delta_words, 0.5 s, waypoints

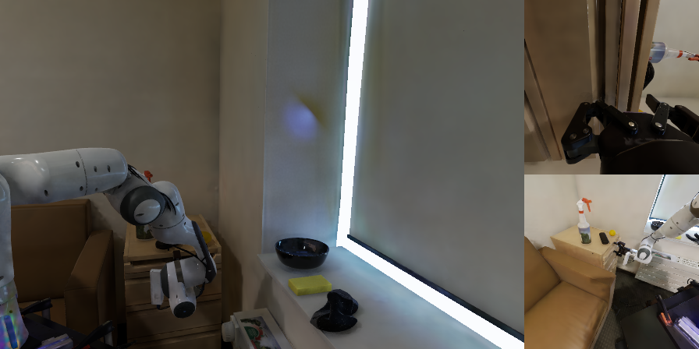R -342 595 1386, -31 -7 95, 2 -100 -7, 89. Camera 554, 0 16 99, 100 -3 0

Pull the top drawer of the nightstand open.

R right 3 up 34 near 19 tipaway 0 open 1
